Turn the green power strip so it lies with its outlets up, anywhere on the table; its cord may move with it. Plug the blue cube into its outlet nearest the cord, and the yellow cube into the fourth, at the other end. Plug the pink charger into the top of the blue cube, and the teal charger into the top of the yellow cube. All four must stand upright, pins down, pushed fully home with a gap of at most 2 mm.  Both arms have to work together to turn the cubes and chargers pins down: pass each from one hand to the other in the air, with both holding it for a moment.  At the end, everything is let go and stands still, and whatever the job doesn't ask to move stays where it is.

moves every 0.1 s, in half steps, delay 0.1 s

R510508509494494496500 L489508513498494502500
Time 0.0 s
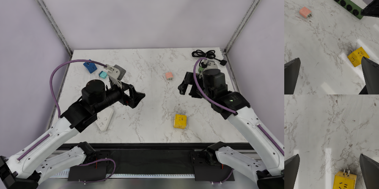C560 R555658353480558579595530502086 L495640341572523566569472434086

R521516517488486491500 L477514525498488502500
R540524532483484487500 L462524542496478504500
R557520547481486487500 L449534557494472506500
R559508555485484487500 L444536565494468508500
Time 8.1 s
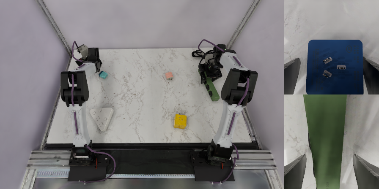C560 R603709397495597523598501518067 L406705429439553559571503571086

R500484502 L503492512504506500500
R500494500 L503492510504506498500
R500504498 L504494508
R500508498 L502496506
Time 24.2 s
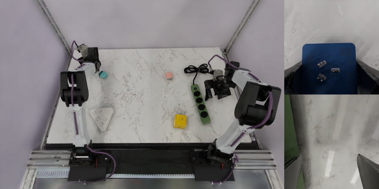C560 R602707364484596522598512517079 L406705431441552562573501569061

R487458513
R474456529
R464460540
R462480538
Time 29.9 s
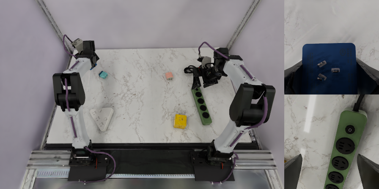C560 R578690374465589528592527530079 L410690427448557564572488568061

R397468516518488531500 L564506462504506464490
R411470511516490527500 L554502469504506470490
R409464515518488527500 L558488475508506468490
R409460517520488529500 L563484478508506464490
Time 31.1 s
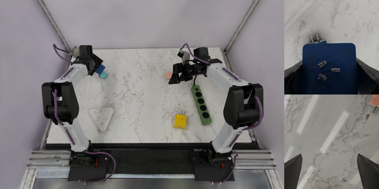C560 R543683381434567534573545552079 L428685411476568570562456564061

R403466512522484533500 L570496476506510458490
R393466508524480537500 L577490478509514452490
R388470504528478540500 L581486481511516449490
R412478501522482533500 L571488490511516457490
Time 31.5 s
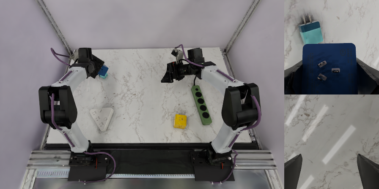C560 R531680382424555535563548561079 L434684406489570571555445563061

R412478503524482535500 L573488492511516453490
R407474509526480538500 L575486492513518451490
R419478507524482533500 L567488492511516457490
R412478501524480535505 L569484488511518453490
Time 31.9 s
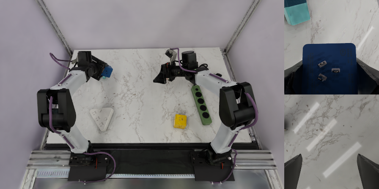C560 R517678383414538533549549572079 L444684402508569572546433559061

R408474499528478538505 L571476492513518449490
R422474499524482533500 L560478493513516455490
R414474497526480534500 L563478490513516453490
R410472497528480536500 L565474488515516449490
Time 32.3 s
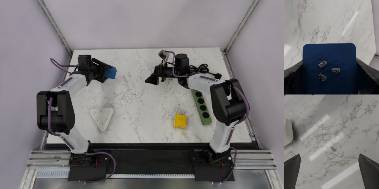C560 R507678383408524530538548579083 L450684400522565572537426556061

R426472498524482531500 L557474489515516455490
R420482497518484527500 L563470488515518451490
R420480503517488523500 L567466488515518447490
R433472508515492519500 L557468489515516455490
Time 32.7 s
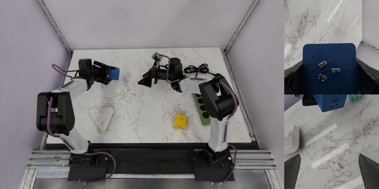C560 R496679383404512524527546585083 L456683397536558573524419553061

R441472509511494513500 L563468484513520451490
R455476507508498508500 L567464482515520451490
R467476512508500506500 L561468483515520457490
R477484511506500504500 L559474481512520459490
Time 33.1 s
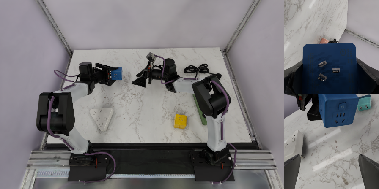C560 R488677383402506520521544587083 L462681394549546574507413549061

R484490507 L557474483512520461490
R488492507 L557480481510520463490
R490492505 L553492481508520466490
R490492505 L545500485505518474490
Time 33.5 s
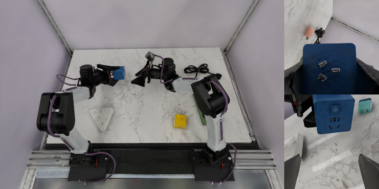C560 R488677383402506520520543588083 L467677393558534574496410544061

R490492505 L537510486501516480490
R492492504 L533516484499516484490
R496492502 L533522482497516486490
R500496502 L533530480495516486490
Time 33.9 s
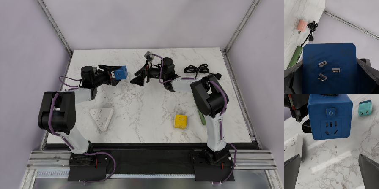C560 R486677383402505520520543588083 L469676392561530574492410543061

L531530482495514488490
L527526484497514490490
L525520487496512492490
L523516489498512494490
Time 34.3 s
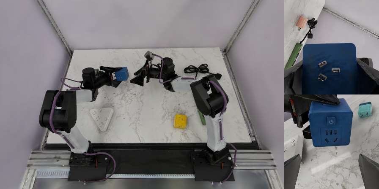C560 R486676384402504520520543588083 L470677391563529573490411544061

L521520489498512494490
L521520489498512494490
L519518489496510496490
L513512491498508498490
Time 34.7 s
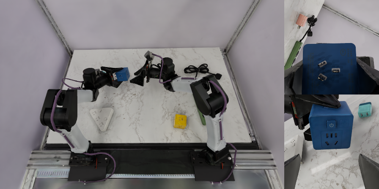C560 R486676384402504520520543588083 L472679391565528571489411545061

L506500494
hold
hold
hold
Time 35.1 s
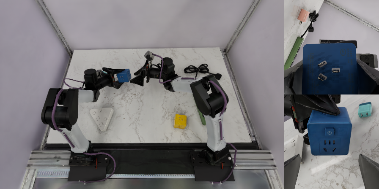C560 R486676384402504520520543588083 L473679390568527569490411545061

L498502502
L498502502
L498502502
L498502502
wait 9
R496502500498500498500
R494504500
R484504503496500496500
R473502508496498494500
R461500510496498494500
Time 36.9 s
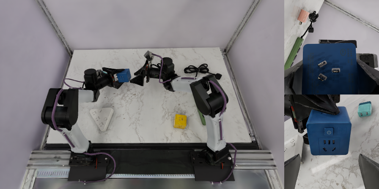C560 R485676384402505520520543588083 L473679390567527569490411545061

R457500508
R466504504
R472508504
R478508505500502498500
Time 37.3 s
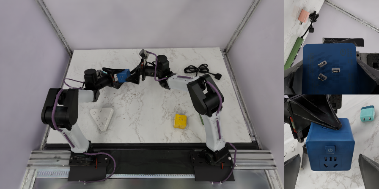C560 R480675385402506518519544588083 L473679390567528569490412546061

R478506505
R478504503
R480498503
R480494503
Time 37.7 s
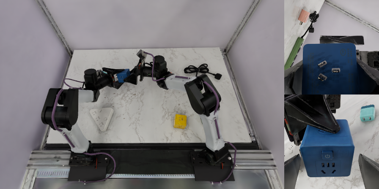C560 R476677386402507519520544587083 L473679390567528569490412546061

R480494505
R484498503
R488500499
R494504498
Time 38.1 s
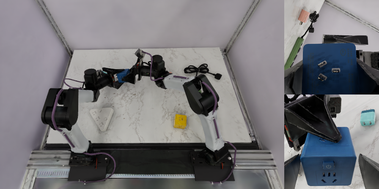C560 R475676387402506519520543588083 L473679390567528569490412546061

R496500500
R496500500
hold
hold
hold
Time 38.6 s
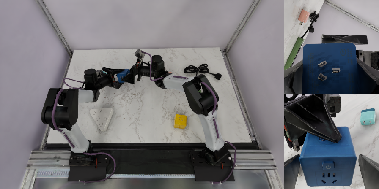C560 R474677387402507519520544588083 L473680390567528569490412546061

hold
hold
R500500500502498500460
R500500500502500500460
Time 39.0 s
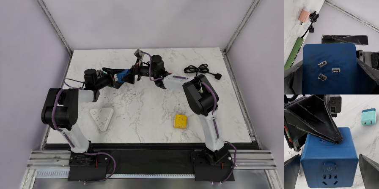C560 R474676386402507519520544588078 L473680390567528569490412546061

R500500500502500500460
R500500500502500500460
R500500498502498500460
R500500498502498500460
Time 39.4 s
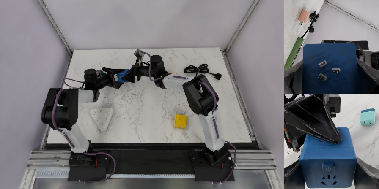C560 R474677387402507520521544588059 L473679390567528569490412546061

hold
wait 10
L498500498500500498525
L496498494498500498525
R502502500 L481494475498502500524
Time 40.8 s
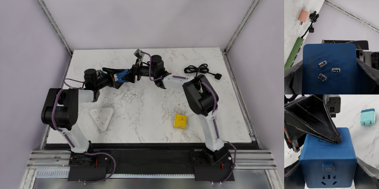C560 R474677387402507519520542589059 L473679390567528569490412545082

R502500500496502500490 L469488454500504500500
R518506495494500492490 L464482434504510502500
R535518492495498482490 L462476422510512507500
R563522490496496472490 L492480431515520511500
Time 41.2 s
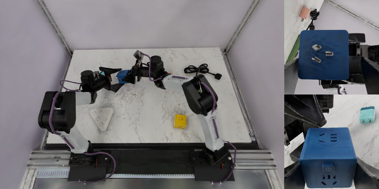C560 R474680386402509517519540589060 L469678384568527568491411544085

R587522487496496464490 L519486441521526513500
R607518494498500462490 L533480456525528513500
R619514493498500460490 L542484460527528516500
R615502485500496462490 L548490461527530516500
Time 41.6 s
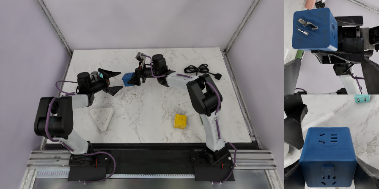C560 R485686386405526516525537590059 L470676379572526564501407537086

R608494474502492464490 L554492459525530515500
R608488472502490464490 L552492461525530515500
R608484476504492464490 L552492463525530515500
R607480480504492464490 L550490465525530515500
